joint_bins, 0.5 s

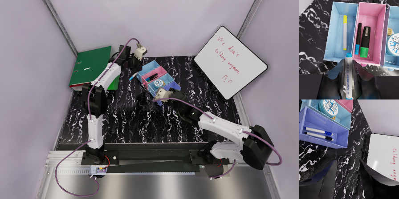R joints 48 67 42 -1 29 -39, 304 -123 194, 89 25 -38, 46 -49 74, 40. L joints -18 124 111 -28 21 21, 534 80 159, 56 -56 -61, -74 -67 -6, 11. Camera -193 -18 955, 52 4 -85, 0 -100 -4

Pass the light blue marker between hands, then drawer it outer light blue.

79 110 151 61 83 157 120 125 145 148 138 124 124 0
